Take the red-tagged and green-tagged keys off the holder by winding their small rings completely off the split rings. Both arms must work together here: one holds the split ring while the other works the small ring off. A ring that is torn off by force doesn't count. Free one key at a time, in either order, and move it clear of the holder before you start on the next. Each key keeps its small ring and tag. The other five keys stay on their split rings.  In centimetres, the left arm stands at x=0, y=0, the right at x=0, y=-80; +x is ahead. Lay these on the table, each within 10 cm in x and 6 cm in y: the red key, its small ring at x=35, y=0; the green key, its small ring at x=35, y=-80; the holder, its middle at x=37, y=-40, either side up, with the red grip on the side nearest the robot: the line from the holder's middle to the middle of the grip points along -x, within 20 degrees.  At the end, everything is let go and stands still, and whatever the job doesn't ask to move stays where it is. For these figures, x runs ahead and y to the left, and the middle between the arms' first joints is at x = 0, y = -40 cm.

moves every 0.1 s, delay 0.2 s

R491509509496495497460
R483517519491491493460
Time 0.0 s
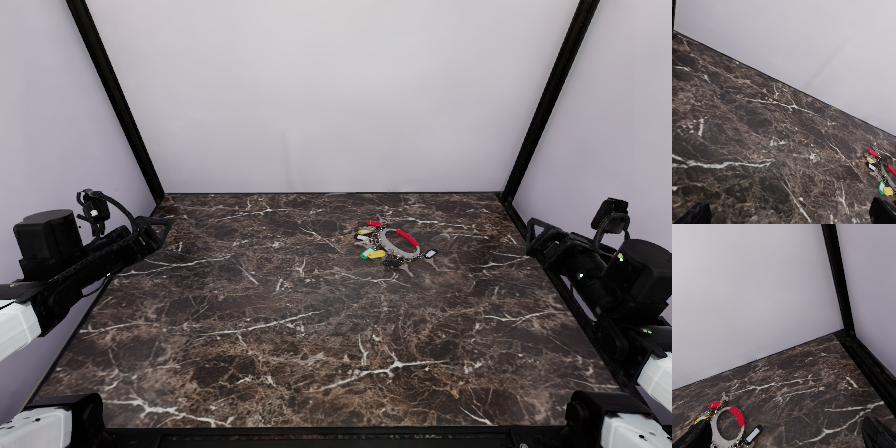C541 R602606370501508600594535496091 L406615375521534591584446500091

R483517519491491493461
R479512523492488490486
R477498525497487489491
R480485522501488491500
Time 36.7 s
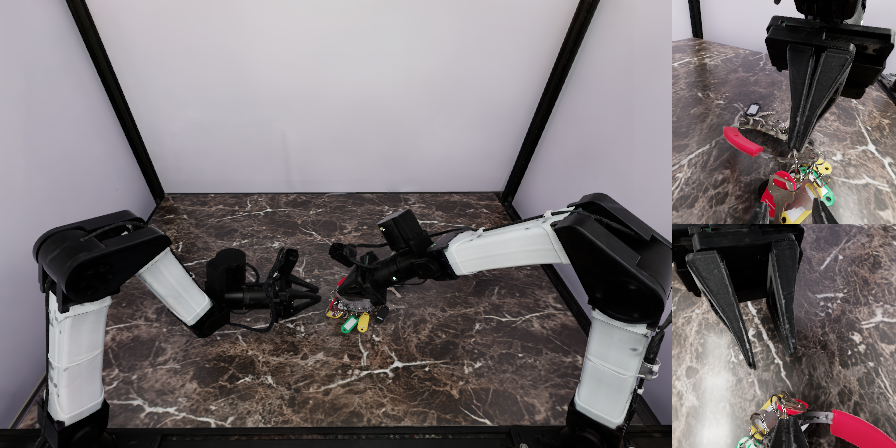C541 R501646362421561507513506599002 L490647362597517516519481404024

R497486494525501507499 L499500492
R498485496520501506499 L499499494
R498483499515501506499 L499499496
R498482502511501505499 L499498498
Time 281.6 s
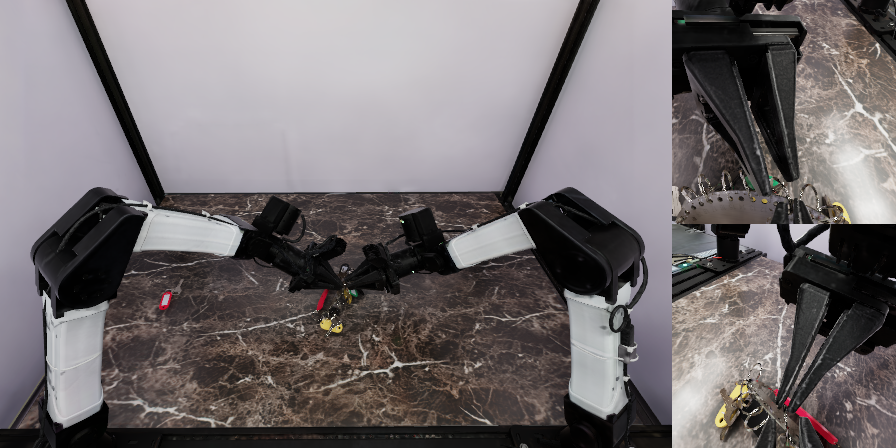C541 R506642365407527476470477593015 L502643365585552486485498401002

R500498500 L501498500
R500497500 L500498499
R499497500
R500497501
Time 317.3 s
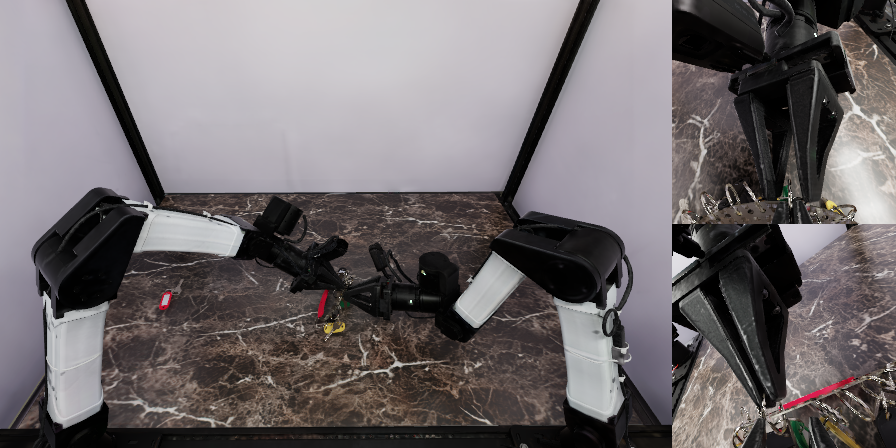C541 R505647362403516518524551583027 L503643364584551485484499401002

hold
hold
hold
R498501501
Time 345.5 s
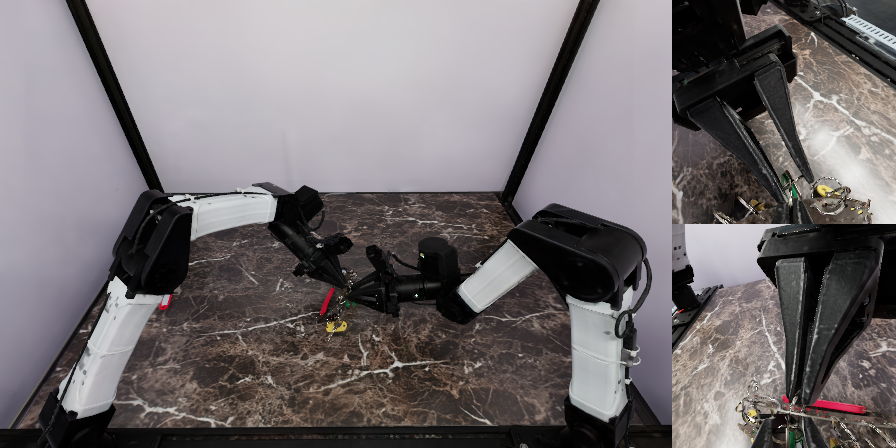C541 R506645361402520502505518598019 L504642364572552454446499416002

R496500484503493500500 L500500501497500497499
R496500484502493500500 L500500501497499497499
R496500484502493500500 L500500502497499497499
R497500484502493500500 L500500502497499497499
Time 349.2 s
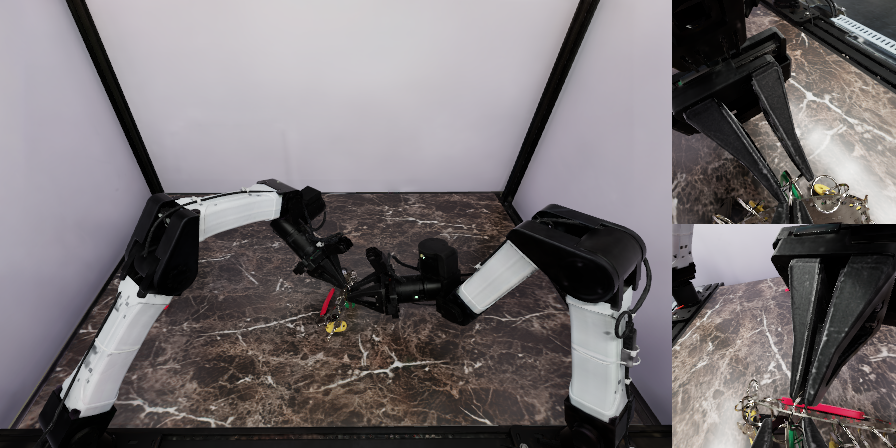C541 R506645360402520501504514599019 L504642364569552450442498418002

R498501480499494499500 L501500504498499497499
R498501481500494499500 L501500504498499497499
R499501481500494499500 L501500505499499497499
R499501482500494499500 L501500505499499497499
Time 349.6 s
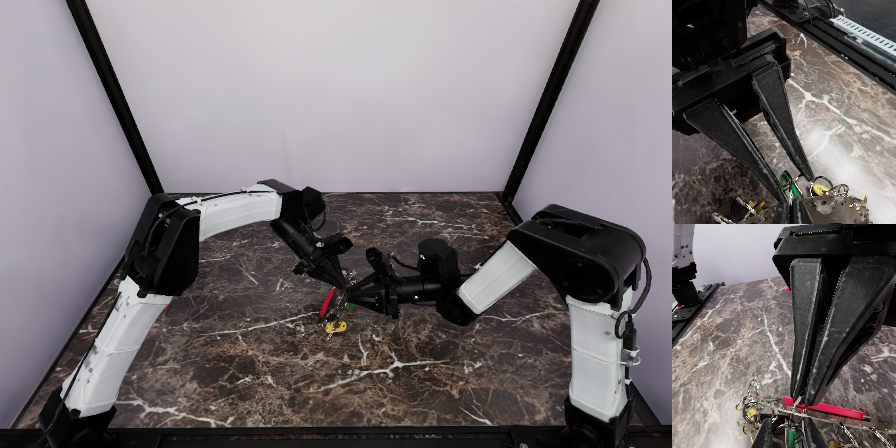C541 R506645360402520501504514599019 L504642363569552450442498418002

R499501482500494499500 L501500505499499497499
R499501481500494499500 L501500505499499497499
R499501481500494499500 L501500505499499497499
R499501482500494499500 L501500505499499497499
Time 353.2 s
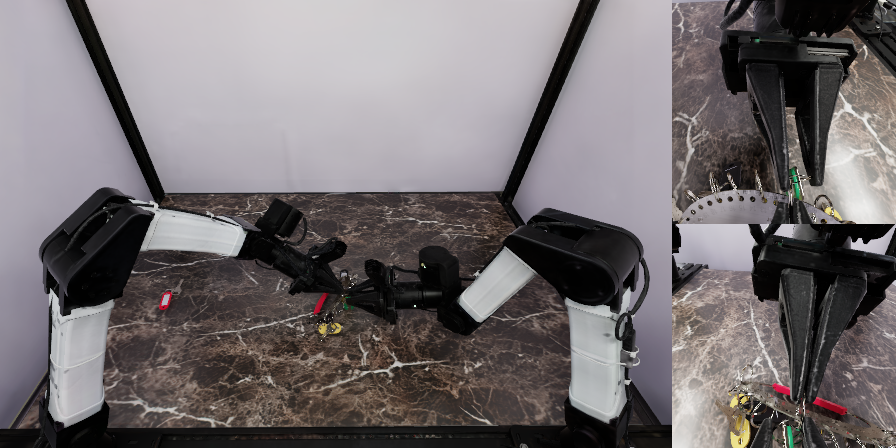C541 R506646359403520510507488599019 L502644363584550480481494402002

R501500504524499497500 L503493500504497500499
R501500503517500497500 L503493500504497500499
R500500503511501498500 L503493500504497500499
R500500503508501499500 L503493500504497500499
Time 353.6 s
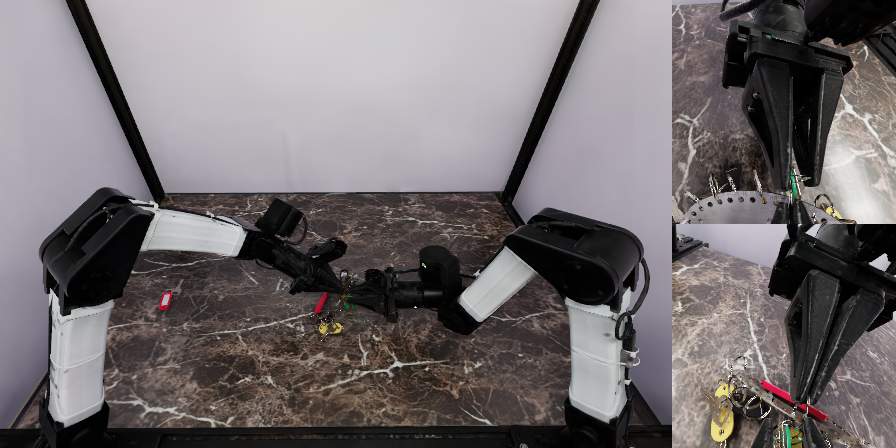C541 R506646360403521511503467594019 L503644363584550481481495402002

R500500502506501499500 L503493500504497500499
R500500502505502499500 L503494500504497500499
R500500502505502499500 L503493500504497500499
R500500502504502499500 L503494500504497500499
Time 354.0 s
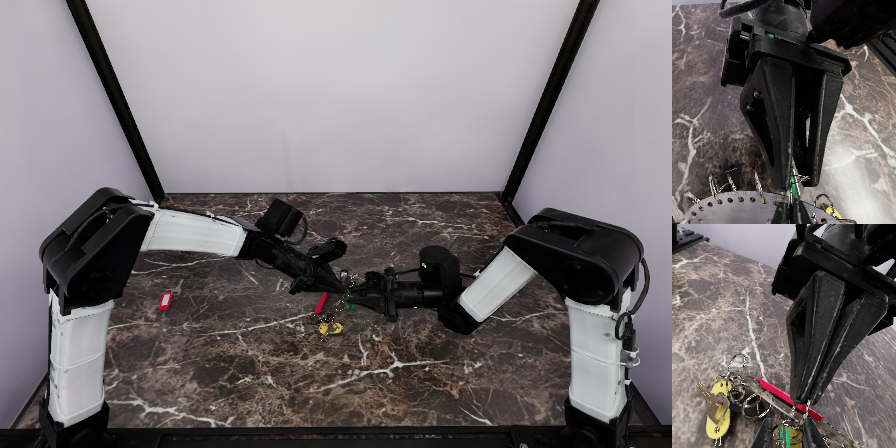C541 R506646360403521511503463593019 L503644363584550481481495402002

R500500502504502499500 L503493500504497500499
R500500502504502499500 L503493500504497500499
R500500502504502499500 L503493500504497500499
R500500502504502499500 L503493500504497500499
R500500502504502499500 L503493500504497500499
R500500502504502499514 L503493500504497500499
R500500502504502499509 L503493500504497500499
R500500502504502499505 L503494499503498500499
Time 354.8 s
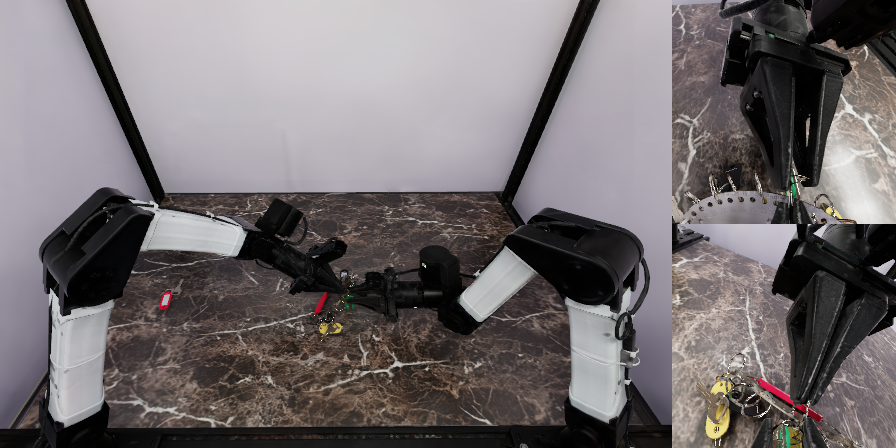C541 R506646360403521511502462593021 L503644363585550481481495402001

R500499503503502500500 L502495496
R500499503503502500500 L502495496
R500499502 L502495496
R500499502 L502495496
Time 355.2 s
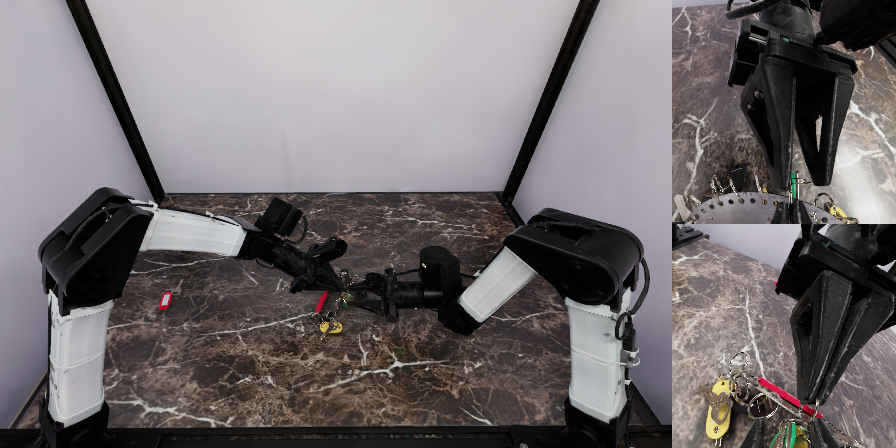C541 R506647360403521511502461592029 L503644364585550483482497402001

R500499502 L502494496
R500499502 L502495496
R500499502 L502495496
R500499502 L502495496
R500499502 L502495496
R500499502 L502495496
R500499502 L502495496
R500499502 L502495496
R500499502 L502495496
R500499502 L502495496
R500499502 L502495496
R500499502 L502495496
R500499502 L502495496
R500499503494503501500 L502495496
R500499503486504502500 L502495496
R500499504478506503500 L502495496
R500499505473507503500 L502495496
R500500505470507504500 L502495495
R500501506468507503500 L502495495
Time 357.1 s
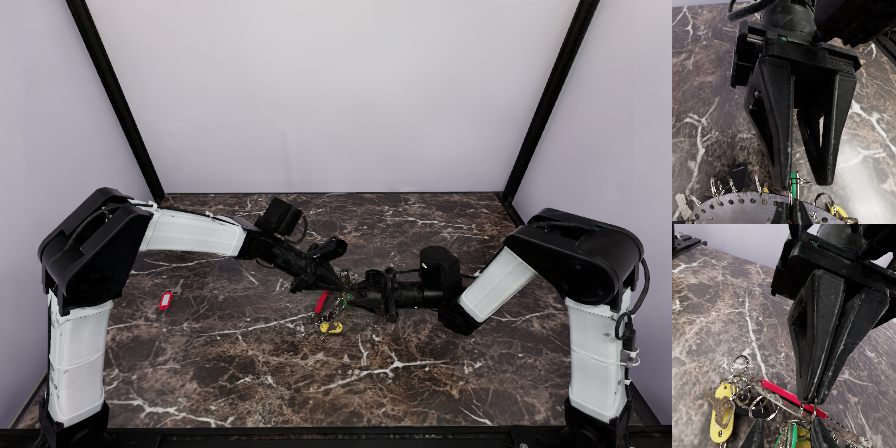C541 R506646360403520511505470595029 L503644364585551484483498402001

R500501506467508503500 L502495494
R500503507466508503500 L502495494
R501503508465508503500 L502494494500502498499
R501504509464508503500 L502494495500502498499
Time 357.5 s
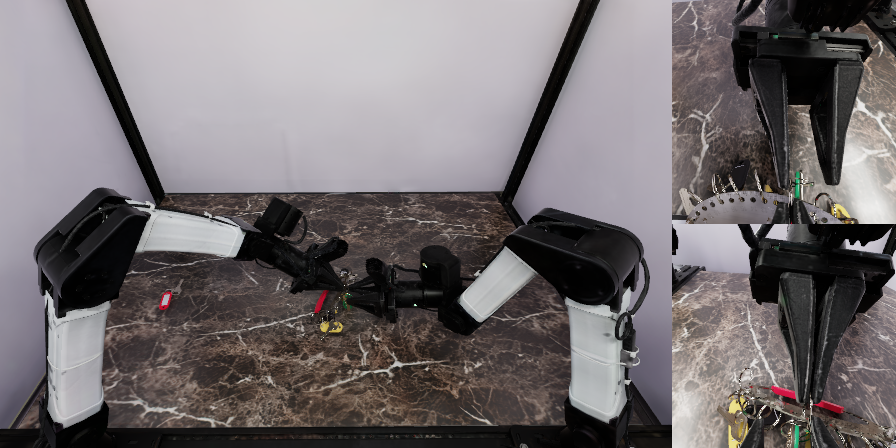C541 R506645360402519511510494599029 L503644364584552486485498401001

R501505510464509502500 L502494495500502498499
R501506511464509502500 L503495497500502498499
R502507512463509502500 L503495497500502498499
R502507512463509502500 L503496497500502498499
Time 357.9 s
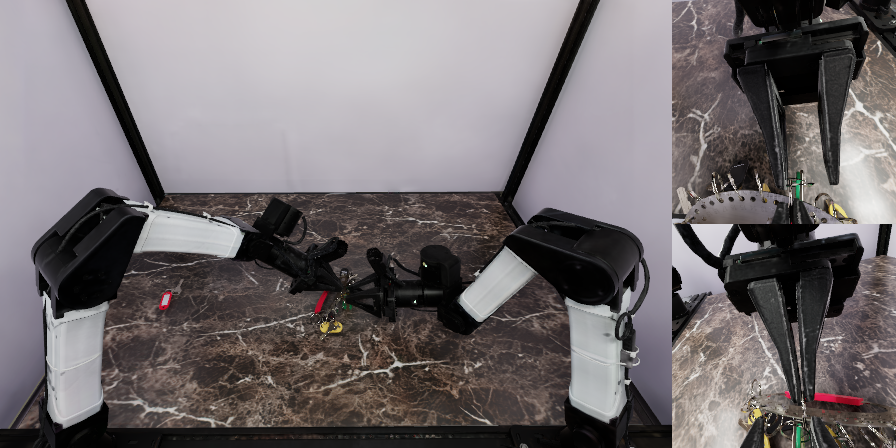C541 R506644360402518510513521597029 L502644364584553486485498401001

R502507512463509502500 L503496498
R502507513463509502500 L503497498
R502506514472509500500 L502498498
R502506514480508499500 L502498499
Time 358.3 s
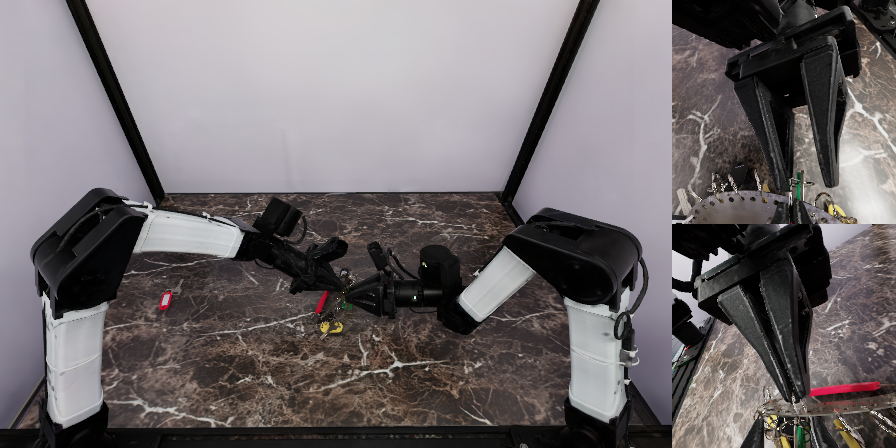C541 R505644360402518508516551584029 L503643364584552486485498401001

R503506514487507498500 L502498499
R503506515491506498500 L501499499
R503506515493507498500
R503505516494507498500
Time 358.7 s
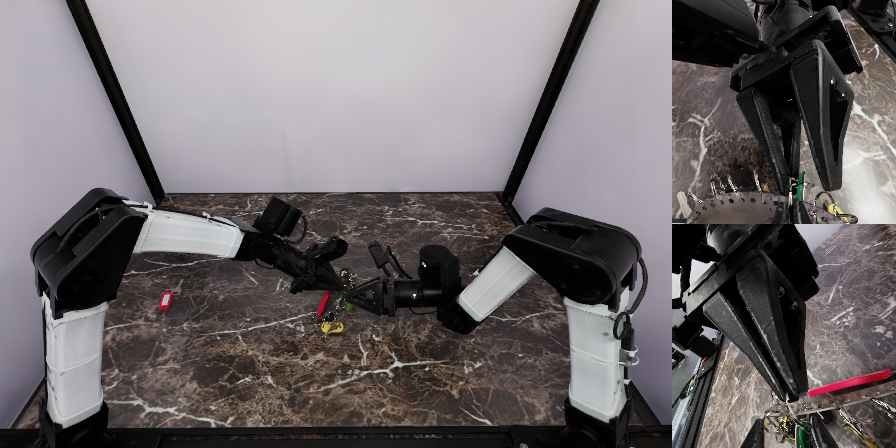C541 R505645359402518507517561578029 L503643364585551486484499401001

R503505516495507498500
R503504516497506498500
R503503515500507499500 L499502497
R503502513501506499500 L498503495497501501499
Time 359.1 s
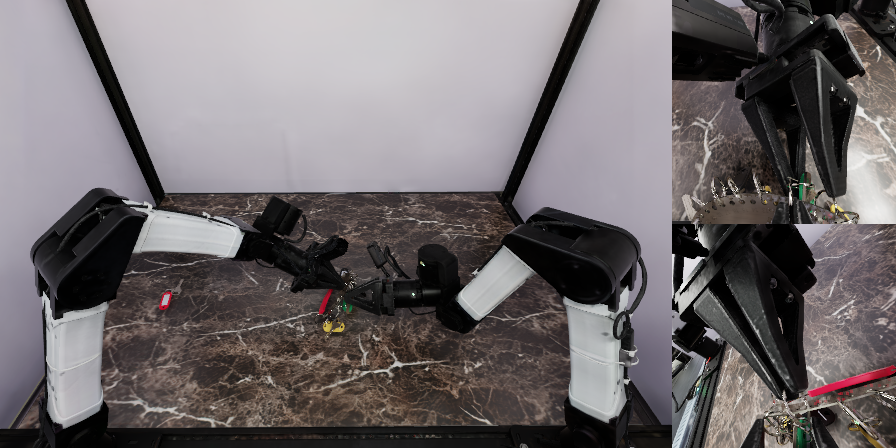C541 R505645359402519506517565574028 L503642365585550487485501401001

R503501512502506499500 L497505494496501502499
R503499511502506499500 L497505494496501502499
R503499510502505500500 L497505494496501502499
R502498508502504500500 L497505494497501502499
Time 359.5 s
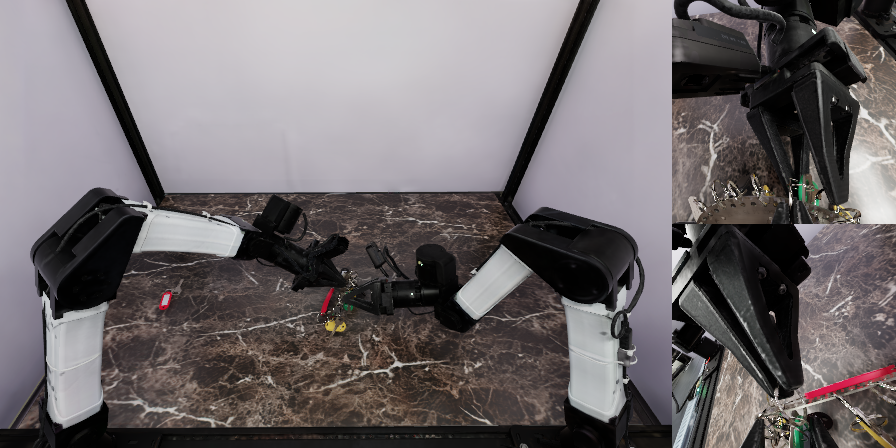C541 R505646360402520506518566573028 L504642365586550488485502401001

R502497505 L498504494497501501499
R501497502 L498504495
R500497502 L499503496
R501497502 L499503496
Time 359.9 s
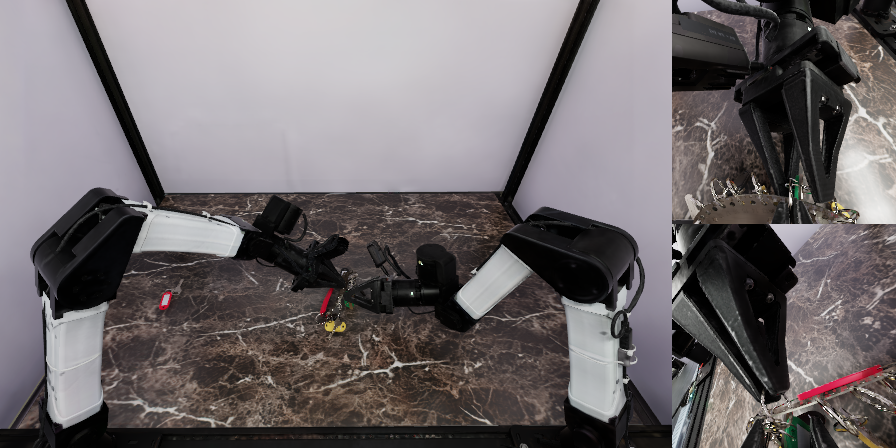C541 R505647361403521509521566572028 L503642365585551487485501401001

R500497502 L499503496
R500497501 L499503496
R500497502 L499503496
R501498501 L499502496
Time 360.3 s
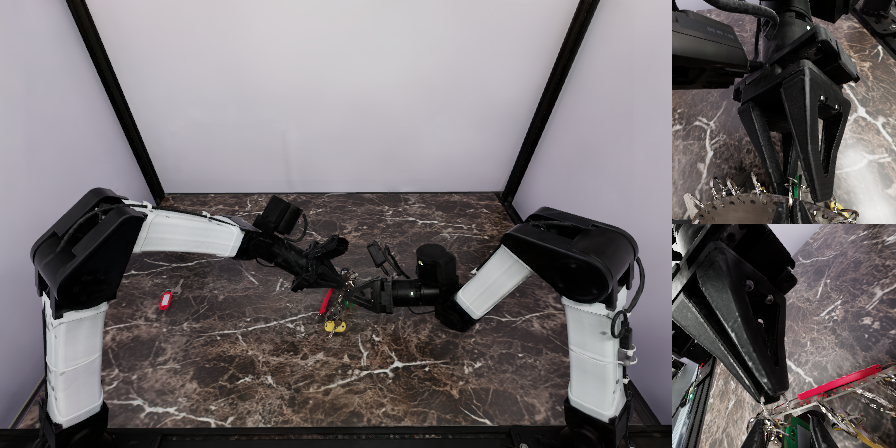C541 R505647361403521510521566572028 L503642365585551487485500401001

R501498501 L499503496
R500497501 L499503496
R500498501 L499503496
R500498501 L499502496
R500498501 L499502497
R500498501 L500502497
R500498498
R499498497 L501500502
R499498497 L501500503
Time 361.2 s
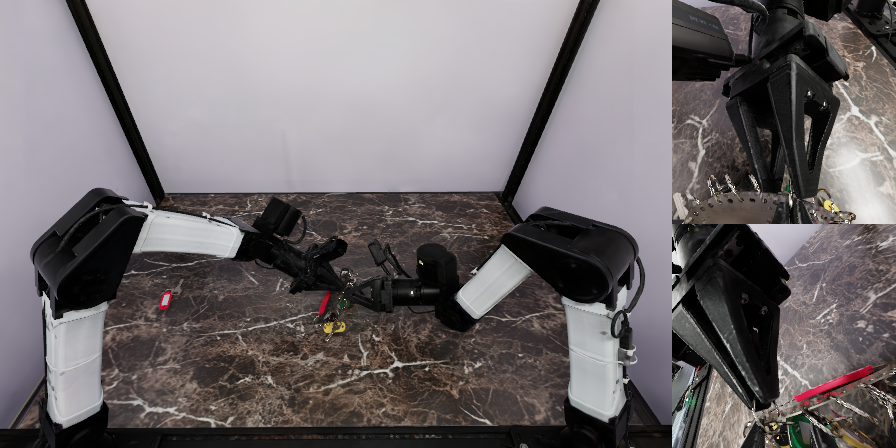C541 R505647362403521512522565572028 L503643363585551485484498401001

R500498497 L500500503
R500498498 L501500503
R499498497 L501500502
R500498498 L501500502
R500499498 L501500502
L500500503
L501500502
L500500502
L501500502
L500500502
L501500502
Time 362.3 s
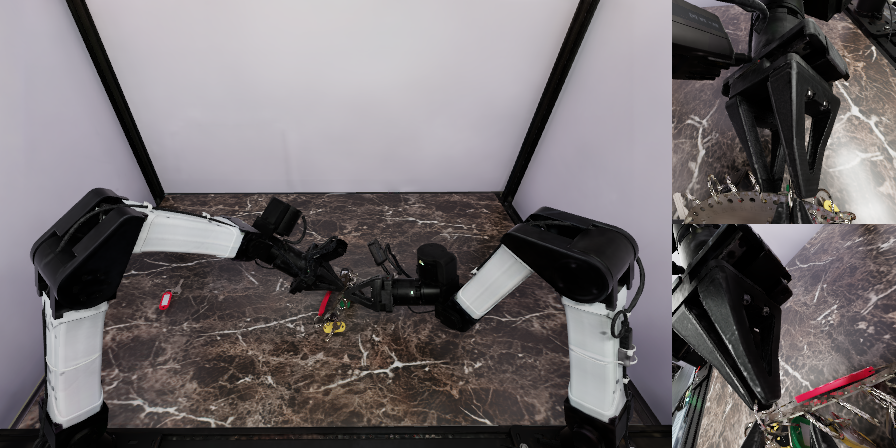C541 R505646362403520511522565573028 L503643363585551485484498401001

L501500502
L501500502
R500503498499502500500 L500500502
R500505497498505501500 L500500502
R499507497497508502500 L500500502
R499509497495510502500
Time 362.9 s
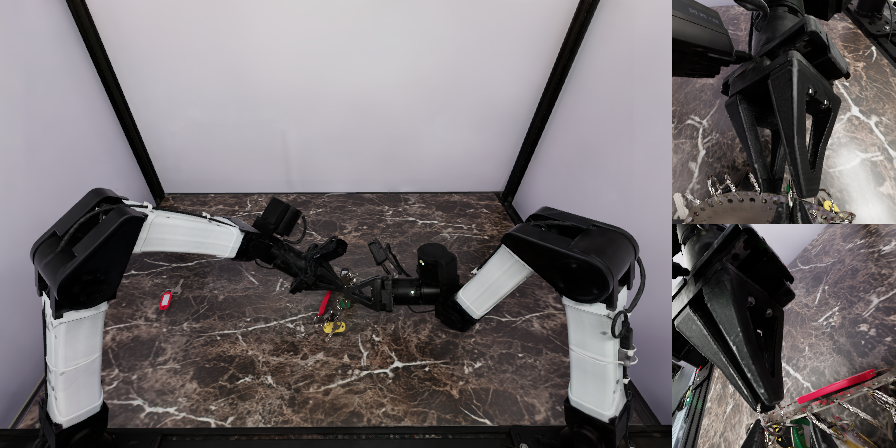C541 R505646362403519512521564573028 L503643363585551485484498401002

R497509499495508501500
R496511501495506500500
R496513503495504499500
R495515502494503498500
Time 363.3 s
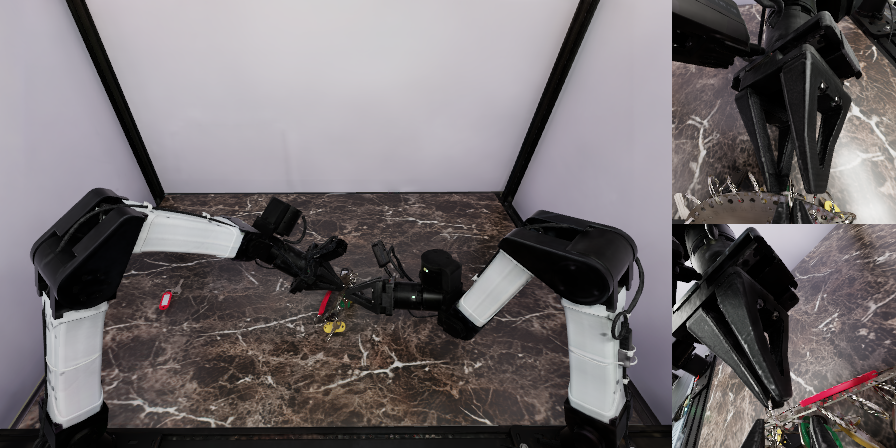C541 R505644362403516517524564573028 L503643364585551485484499401002

R495516501494502498500
R495516500494502498500
R496516501494502498500
R496515501495502498500
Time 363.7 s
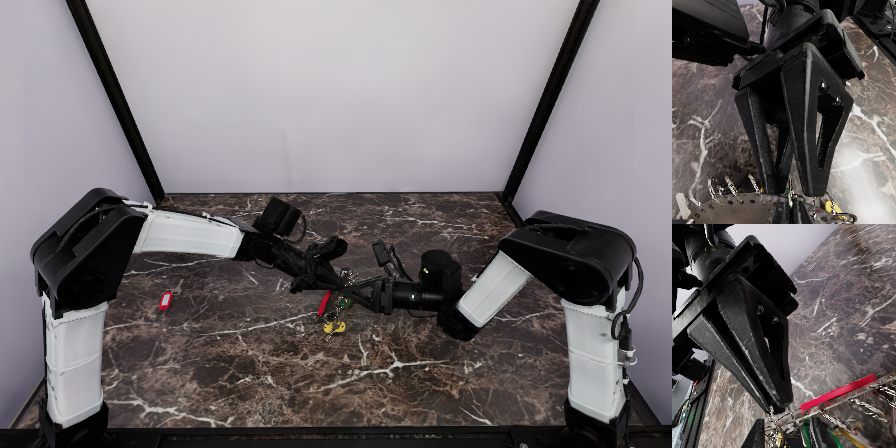C541 R505644362403515519524564573028 L503643364585551486484499401002

R496515501495502498500
R496515501495502498500
R497513501495501498500
R498506502497501499500
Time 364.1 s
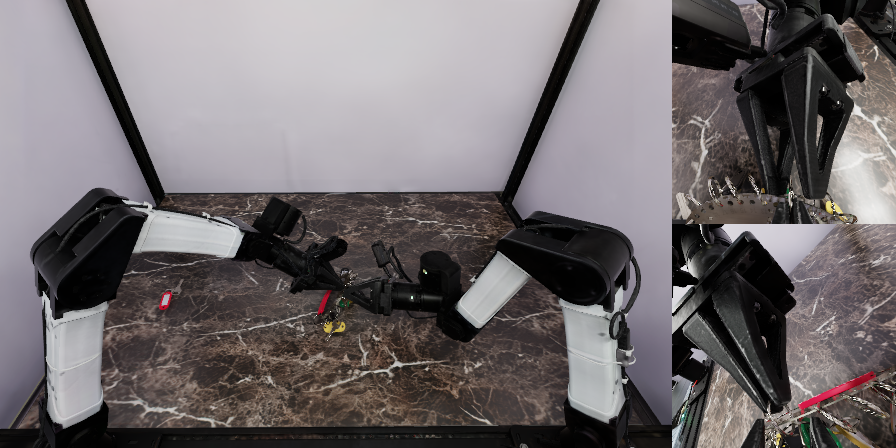C541 R505646362403517519526565571028 L503643364585551486484499401002

R498500503
R499499503
hold
hold
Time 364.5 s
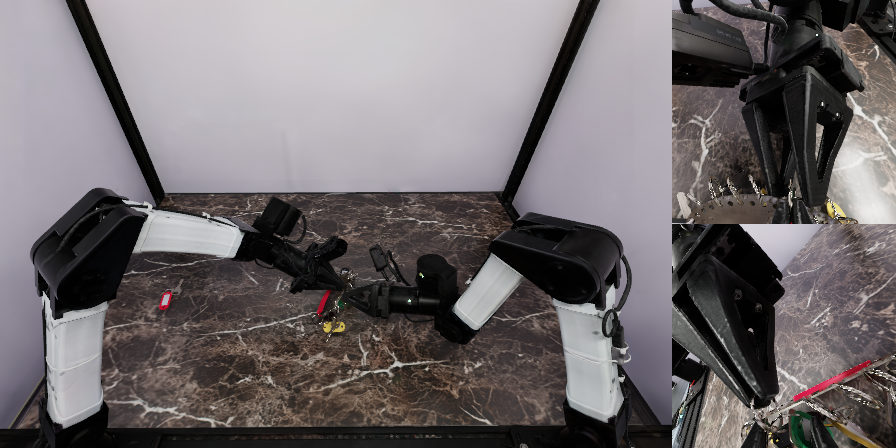C541 R504648362404518520527567569028 L503643364585551486484499401002

R500502499
R500502499
R500502500
R500502500
R500502499
R500502499
R500502499
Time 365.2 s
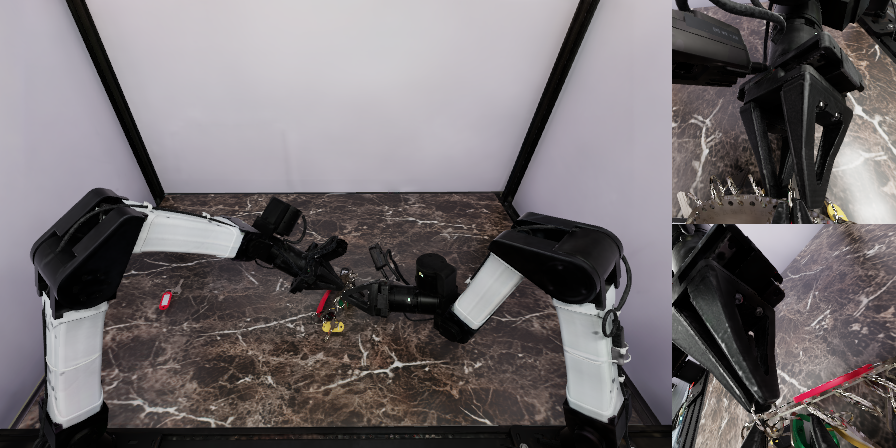C541 R504647362404518520527567569028 L503643364585551486484499401002

R500502499
hold
hold
hold
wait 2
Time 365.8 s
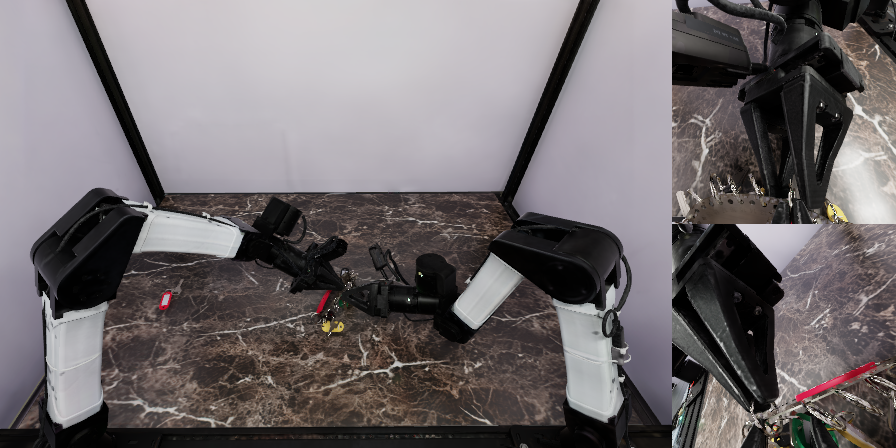C541 R504648362404518520527567569028 L503643364585551486484499401002

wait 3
R499501500
R497502500
R496503500
R495503500
R496503500
R498502501
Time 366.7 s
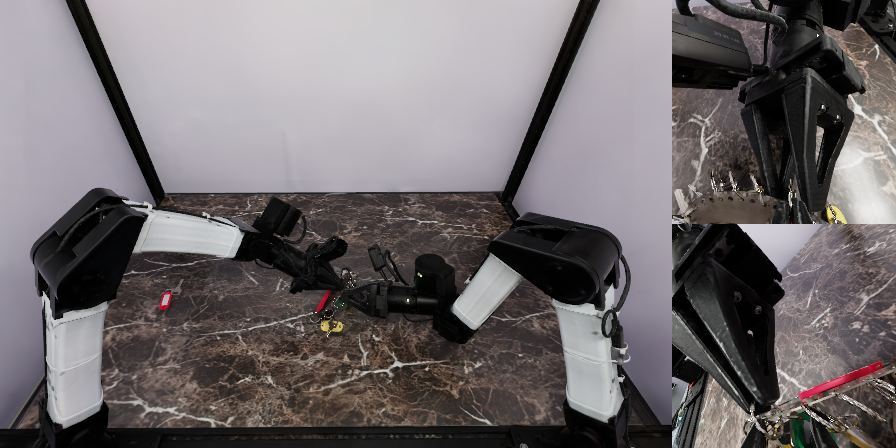C541 R503648362404518520527567569028 L503643364585551486484499401002

R499502501
R499501502 L501498500
R499501502
hold
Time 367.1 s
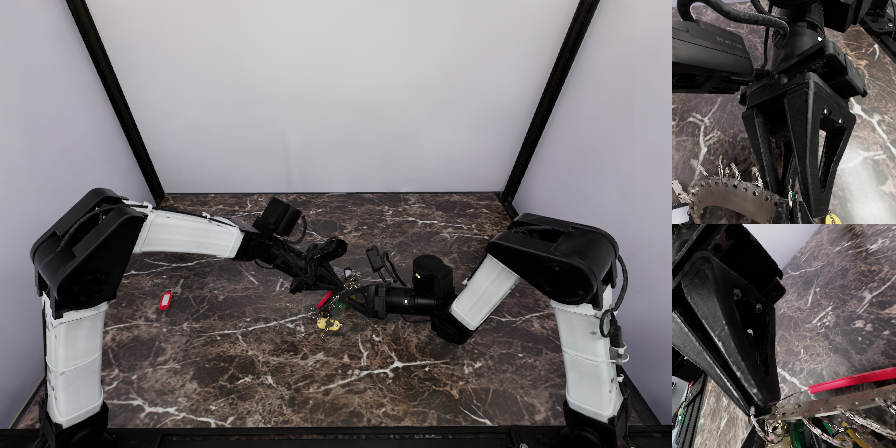C541 R503648362404518519527567569028 L503643364585551486484498401002

hold
hold
hold
hold
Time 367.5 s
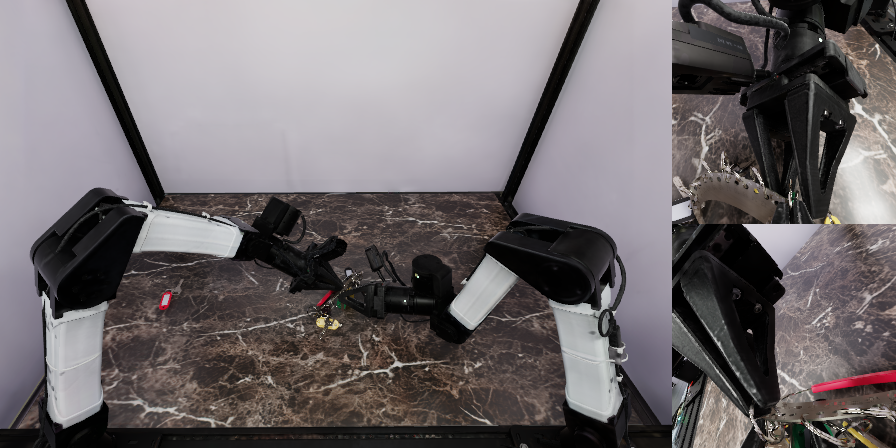C541 R502649362404518519527567569028 L502643364585551486485498401002

hold
hold
hold
hold
